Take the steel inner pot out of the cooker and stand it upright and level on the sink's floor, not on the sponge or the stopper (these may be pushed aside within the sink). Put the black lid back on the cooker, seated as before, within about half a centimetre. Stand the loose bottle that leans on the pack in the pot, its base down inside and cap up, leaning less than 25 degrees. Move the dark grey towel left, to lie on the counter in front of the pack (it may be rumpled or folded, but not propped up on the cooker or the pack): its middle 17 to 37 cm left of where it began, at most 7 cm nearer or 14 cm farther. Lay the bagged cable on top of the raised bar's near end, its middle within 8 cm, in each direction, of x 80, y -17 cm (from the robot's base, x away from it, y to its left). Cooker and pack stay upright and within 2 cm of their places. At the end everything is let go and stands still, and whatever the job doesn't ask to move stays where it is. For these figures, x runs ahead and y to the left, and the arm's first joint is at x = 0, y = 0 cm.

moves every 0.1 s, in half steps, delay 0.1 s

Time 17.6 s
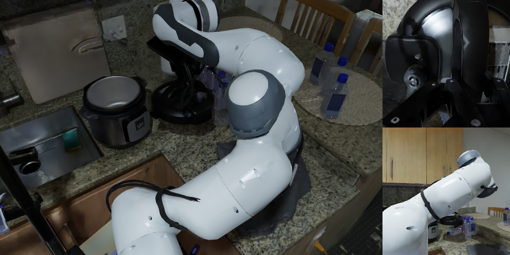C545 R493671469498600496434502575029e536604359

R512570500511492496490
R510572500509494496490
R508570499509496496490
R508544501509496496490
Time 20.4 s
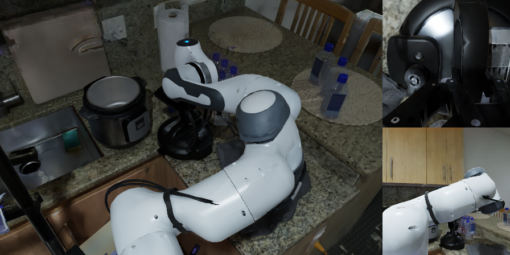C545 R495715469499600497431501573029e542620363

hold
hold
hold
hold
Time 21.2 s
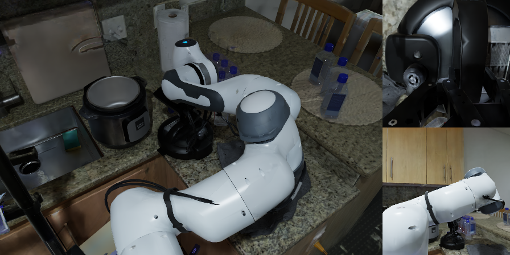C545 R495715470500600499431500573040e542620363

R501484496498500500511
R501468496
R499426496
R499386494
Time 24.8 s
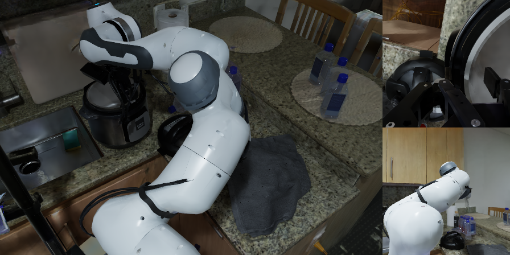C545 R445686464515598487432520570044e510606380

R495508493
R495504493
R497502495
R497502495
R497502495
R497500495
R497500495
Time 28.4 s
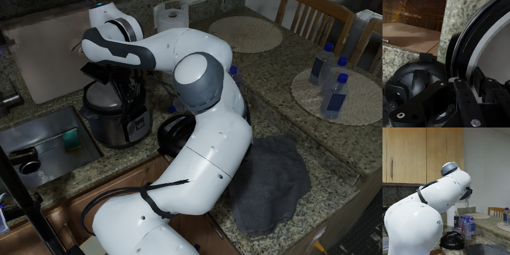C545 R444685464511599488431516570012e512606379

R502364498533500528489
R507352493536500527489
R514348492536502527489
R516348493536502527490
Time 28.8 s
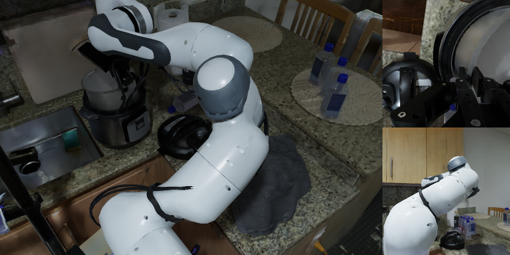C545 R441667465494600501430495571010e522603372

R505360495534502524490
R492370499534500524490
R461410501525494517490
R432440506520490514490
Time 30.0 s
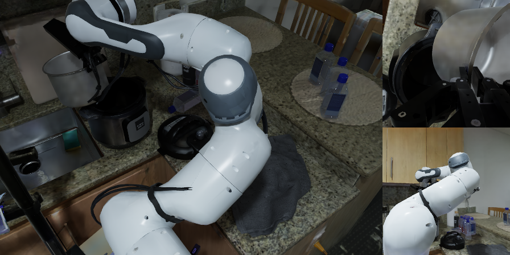C545 R416646463474596515424471558009e520600371

R440484538510490502491
R436486537510490502490
R432488538512490502490
R423490541512488502490
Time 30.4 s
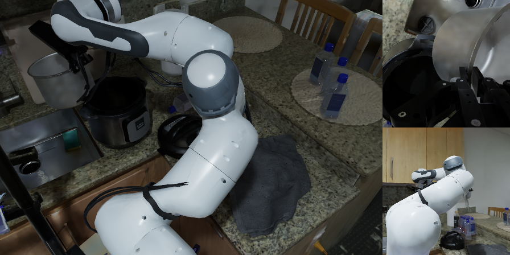C545 R404648463473596513420471552009e512601377

R442488538512490502490
R443498536512492502490
R443510536512492502490
R447516537512492502490
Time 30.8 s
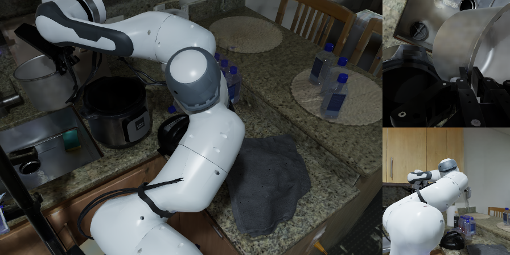C545 R393650464472595511417471547009e504603381

R450534531512494502490
R452546528512496502490
R463548526511498504491
R474556520511502504490
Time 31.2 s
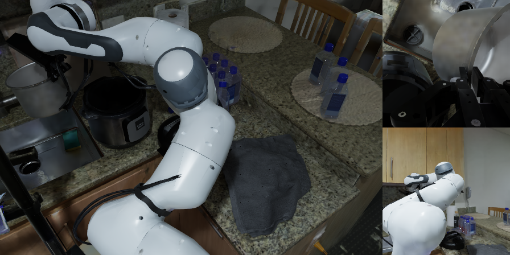C545 R384658463472596510415471544009e499605384

R481562515511504504490
R486570508511508504490
R492550509512508502490
R493552505511508504491
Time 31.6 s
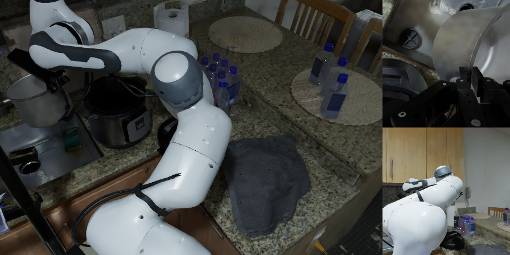C545 R380672462472596510415471544009e498610387

R491554503511508504490
R490564500511508504491
R493550503512508502491
R490554498511508504490
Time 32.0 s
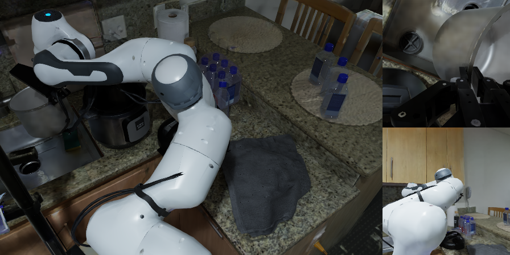C545 R379683460473596510416471545009e498613388

R488556498511508504490
R487564496511508504490
R490548498509508504491
R487550496509508504491
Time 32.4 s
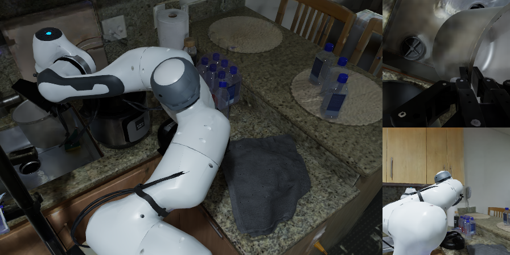C545 R377693458473596511417471547009e497616389

R485552493511510504491
R482560489511510504490
R485544491511508504491
R484546487511508506490
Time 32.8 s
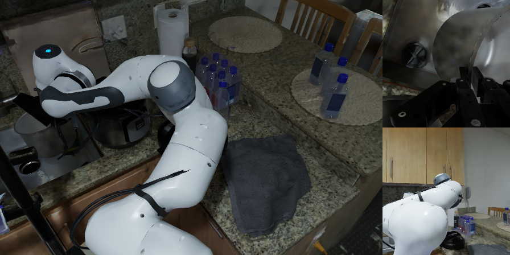C545 R376704455474596512418472550009e496619391

R482548485511510506491
R479556480511512506490
R483542483509510506491
R480542478509510506491
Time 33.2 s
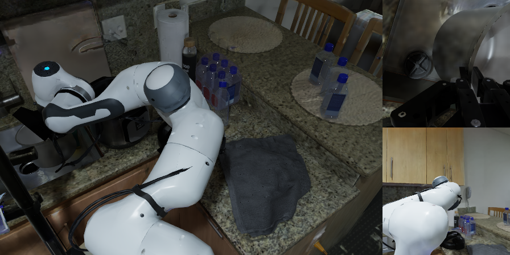C545 R373715451475596514420472553009e494622392

R478544478509510506491
R476552473511512506490
R478538478511510506491
R478542476509510506491
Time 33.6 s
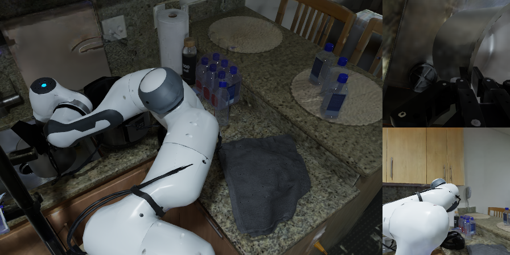C545 R371725446476596515423472557009e491625393

R478542478509510508491
R479542482509510508491
R482542489509506508491
R485534495509504508491
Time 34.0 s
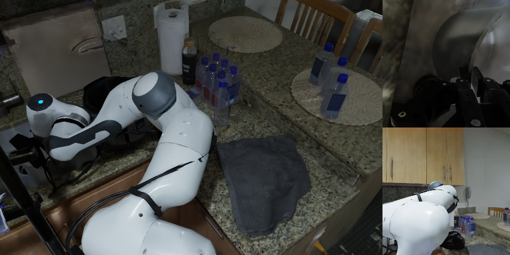C545 R369736440478596516425472560009e487629394

R487524504509502508491
R493520507507502505491
R497522508508502503491
R497524508506502503491
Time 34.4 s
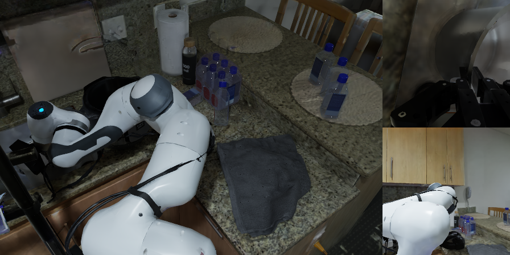C545 R367739439476595518426470561009e486631395

R499526506506502503490
R499528506506502503490
R499524506506500503490
R499524506
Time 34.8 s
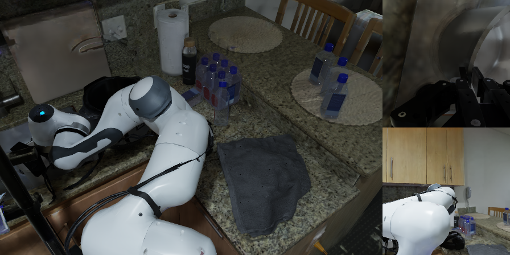C545 R367742440476595518427470561010e485633395

R497522506
R497516506
R497512504
R497508504506500503490
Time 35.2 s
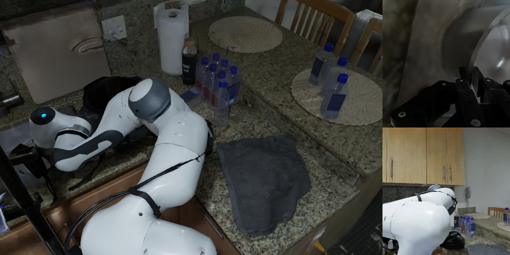C545 R367744440476595518427470561010e485634395

R499506504
R499506504
R499506504
R500506502
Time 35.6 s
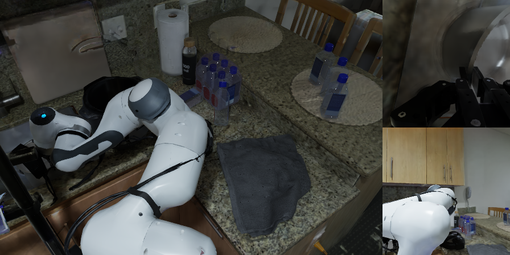C545 R367744440476595519427469561010e485634395

R500506500
R502506498
R502506498
R502506498
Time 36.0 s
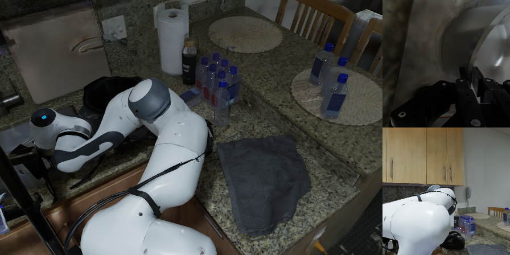C545 R367744441475594521427467560010e485634395

R503506496
R503506496
R503504496498500500530
R502500498498500500530
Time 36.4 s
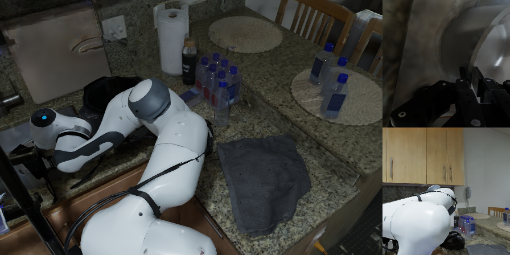C545 R367744441475594521427467560010e485634395

R502500498498500500529
R500494500498500500521
R500476500500500500513
R504462499500500500505
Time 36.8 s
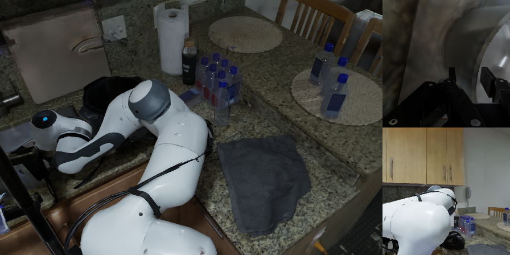C545 R367745440475595520427468560037e485635395

R513426496
R522392492500498498500
R531360510497494495500
R540344528496488489500
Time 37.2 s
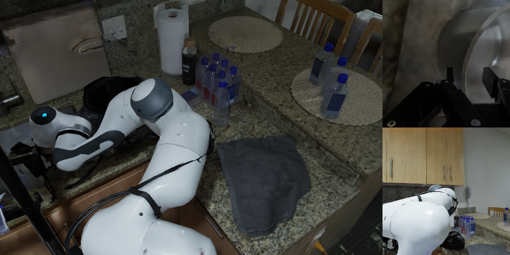C545 R366737441472594520428466561040e487632395

R544336547495482485500
R541336556495478483500
R545340557497476481500
R547344557497474481500
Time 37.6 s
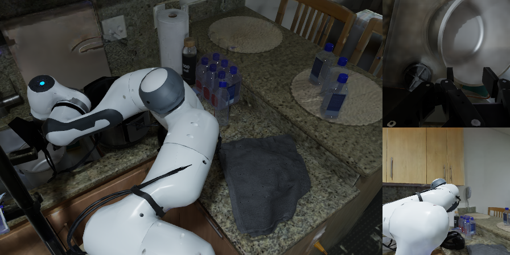C545 R370718449475595517424470557040e492624393

R558346551497472481500
R567348545497470481500
R582348539499470482500
R592350533499468482500
